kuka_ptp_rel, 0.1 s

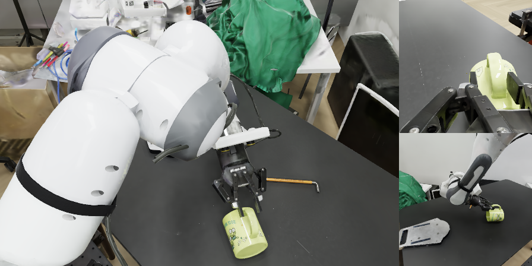R joints 1 47 17 -100 -50 82 -18, 469 -50 105, -42 -82 -38, -89 46 0, 41. Camera 94 -258 876, 45 46 -76, 71 -70 0

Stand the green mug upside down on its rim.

PTP_REL {A1 -2.74, A2 -3.63, A3 0.91, A4 -3.53, A5 1.28, A6 5.30, A7 -1.27}
